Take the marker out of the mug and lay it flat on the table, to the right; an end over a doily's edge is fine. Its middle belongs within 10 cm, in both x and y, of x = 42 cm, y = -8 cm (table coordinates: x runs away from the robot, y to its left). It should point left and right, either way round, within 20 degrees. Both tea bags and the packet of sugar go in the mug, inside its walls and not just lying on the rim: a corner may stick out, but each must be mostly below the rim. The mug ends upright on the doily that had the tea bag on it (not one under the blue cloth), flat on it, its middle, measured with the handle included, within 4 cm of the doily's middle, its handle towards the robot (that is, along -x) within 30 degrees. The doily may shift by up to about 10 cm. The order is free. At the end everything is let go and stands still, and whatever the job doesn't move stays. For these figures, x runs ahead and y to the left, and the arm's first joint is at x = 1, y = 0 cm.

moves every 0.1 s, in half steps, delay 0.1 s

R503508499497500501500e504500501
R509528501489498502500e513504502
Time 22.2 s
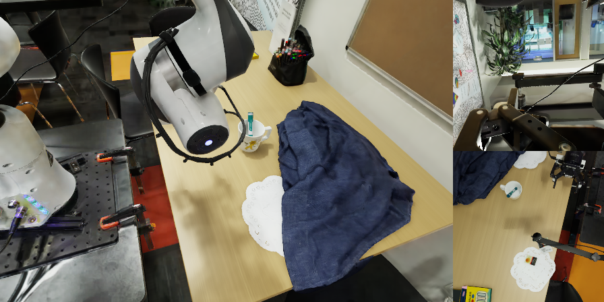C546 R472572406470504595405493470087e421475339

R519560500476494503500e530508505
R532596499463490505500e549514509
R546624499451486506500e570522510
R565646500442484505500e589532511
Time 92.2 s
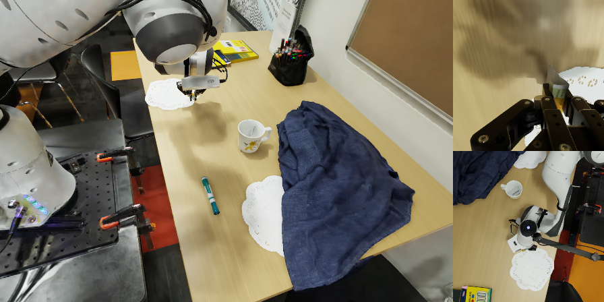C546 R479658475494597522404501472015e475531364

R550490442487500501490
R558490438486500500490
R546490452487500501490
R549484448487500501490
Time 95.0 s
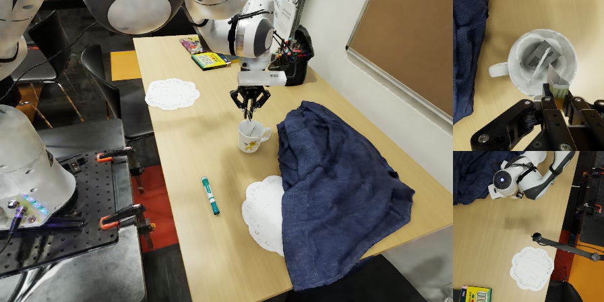C546 R531635422505599486401503489015e470512344

R509486479497496508490
R507488483497496508490
R507490483497496508490
R505490482497496508490
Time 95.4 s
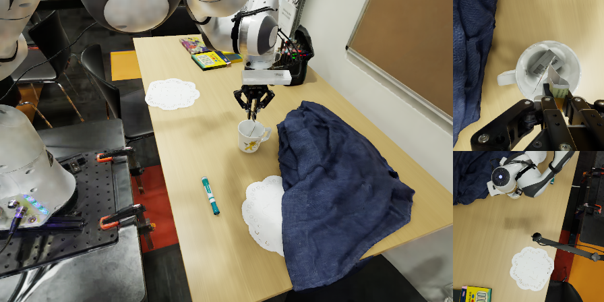C546 R534633419505598484401504490015e470511343

R505490482497496508490
R502492487499496509490
R499494490499496509490
R497498493500496507490
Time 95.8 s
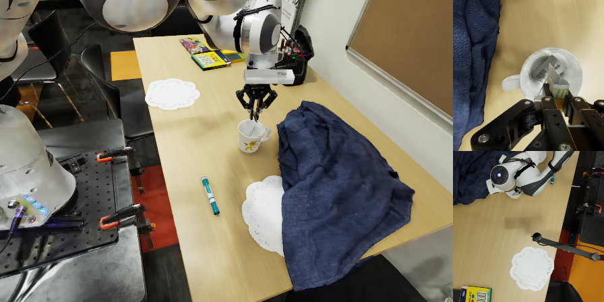C546 R535632417505598482401504490015e470511343

R493498496502496508490
R493500496502496508490
R493500496502496508490
R496498495500496507490
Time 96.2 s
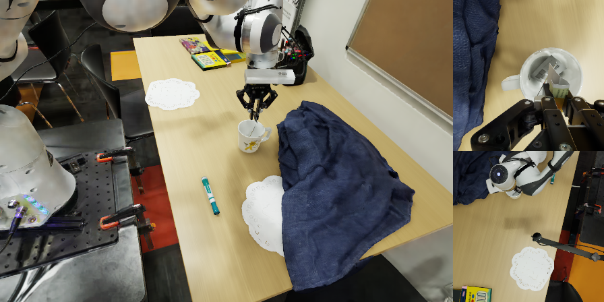C546 R534632417504598483401502490015e470511343

R499498494
hold
hold
hold
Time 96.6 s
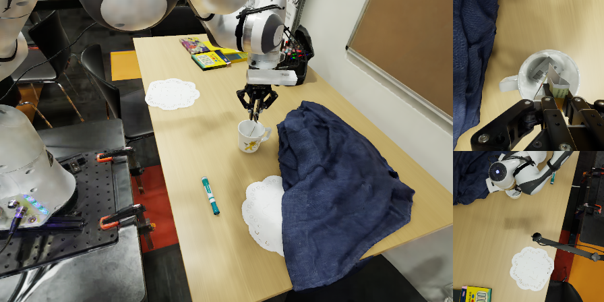C546 R534632416502599483401500489015e470511343

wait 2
R487528498
R476552496
R472558496
R480568501
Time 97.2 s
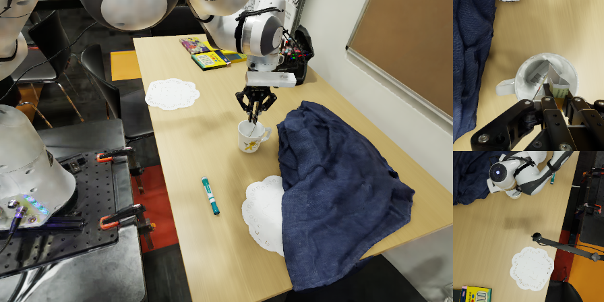C546 R533634415501598481401498488015e470511343

R490568508505502496490
R498564511506502494490
R501560513506502494490
R500548514506502494490
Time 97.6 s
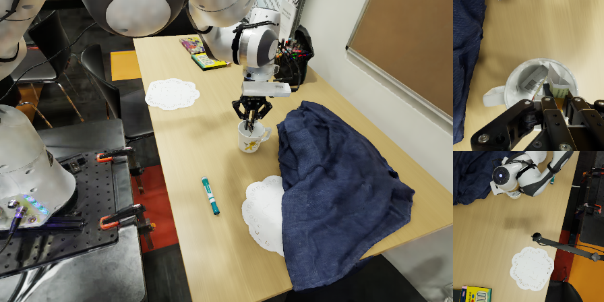C546 R531642413500598481401497487015e471514344

R506540516506504494490
R511534519506504494490
R516530520504504493490
R520532520503504495490
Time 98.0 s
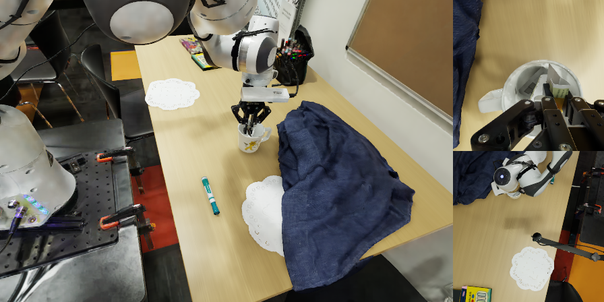C546 R531644413500598481401498487015e472515344

R523534520503502495490
R521534519505502496490
R517532518505502496490
R512528518505502496490
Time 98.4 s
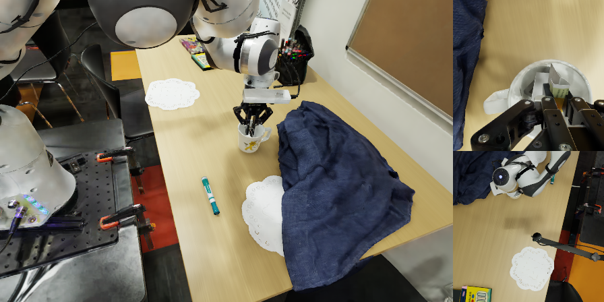C546 R533646413501598481401498488015e473517345

R511524517505502496490
R509522515
R507520514
R507520514
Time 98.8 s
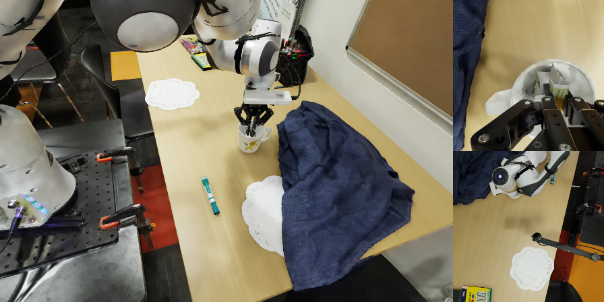C546 R534647414501598481401498488015e473518345

R504520515
R504514512
R501508510
R500500507
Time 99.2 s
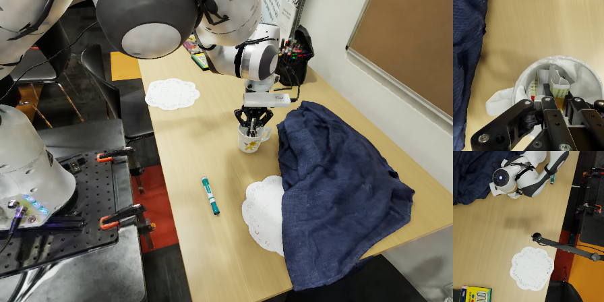C546 R534649415502598482401500488015e474520345

R499496504
R499494502
R497494501
R498494499
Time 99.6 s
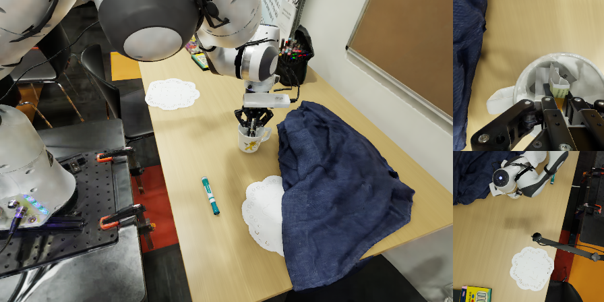C546 R535650416502599483401500489015e475521345

R497496498
R498496496
R499496494
R499496494
R499496494
R499496494497500501539
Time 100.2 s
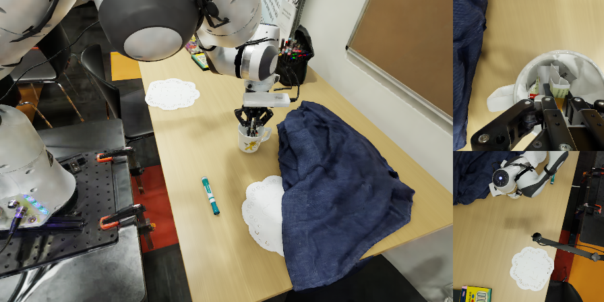C546 R535650416502599483401500489015e475521345

R499496494497500501539
R499496494497500501538
R499496494497500501530
R499496494500500500521
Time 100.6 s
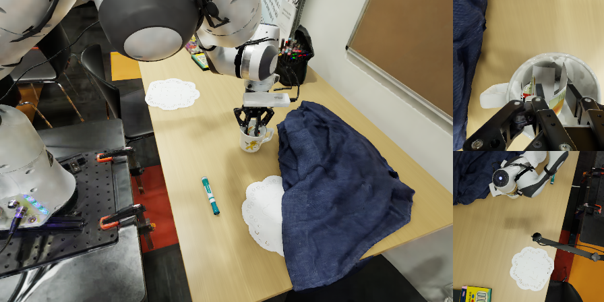C546 R534650416502599483401500489041e475521345

R499498497500500500512
R499498497500500500512
R498498499500500500512
R497498501500498500512
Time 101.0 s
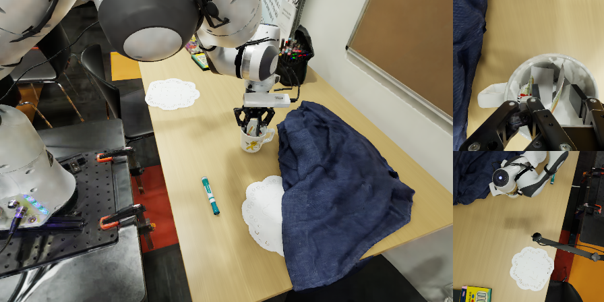C546 R535650415502598483401500489041e475520345

R497498501500498500512
R497498501500498500512
R497498501500498500512
R497498501500498500512
R497498501500498500512
R498498499500500500512
R500498500500500500512
R501498498500500500512
R501498498500500500512
R501498498500500500512
R501498498500500500512
R500500500500500500512
R500500500500500500512
R498500499500500500512
R500500500500500500492
R500500500500500500492
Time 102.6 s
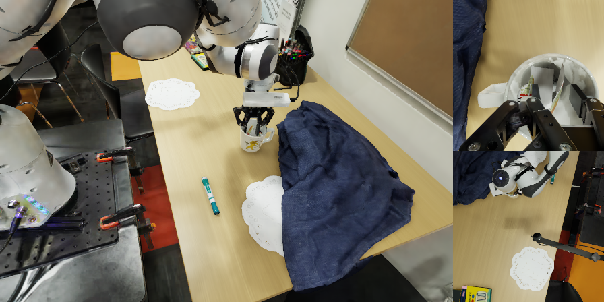C546 R534649415502598483401500488041e475520345

R500500500500500500492
hold
hold
R496508499
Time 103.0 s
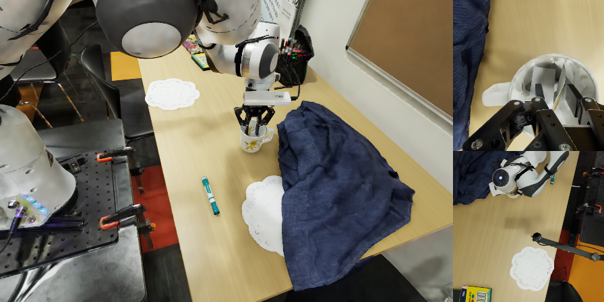C546 R535648415503598483401501488033e474520345

R494508501
R497508501
R499506502
R500506500
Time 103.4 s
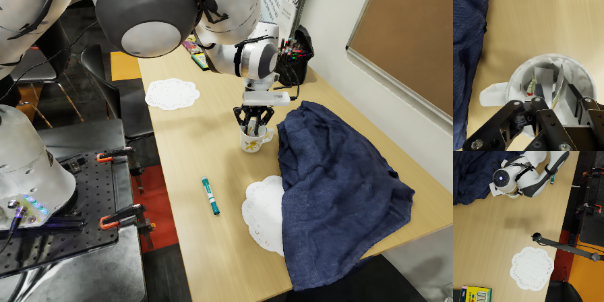C546 R534648415503598482401501488033e474519345

R502506501
R500470507
R500436514
R498436513
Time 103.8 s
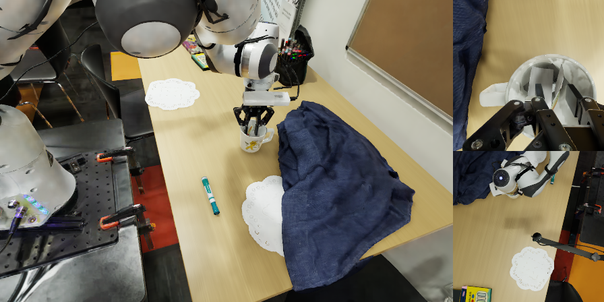C546 R534647416502599483401500489033e474519345

R502446508
R502466501
R498482496
R495490497
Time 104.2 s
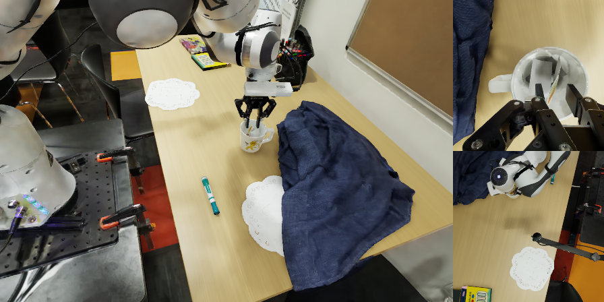C546 R535641417503599483401501489033e473516345

R495492497
R497492498
R498492499
R498492499
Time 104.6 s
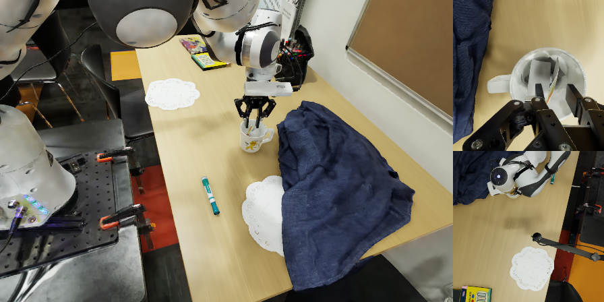C546 R534641417502599483401500489033e473516345

R498494499
hold
hold
hold
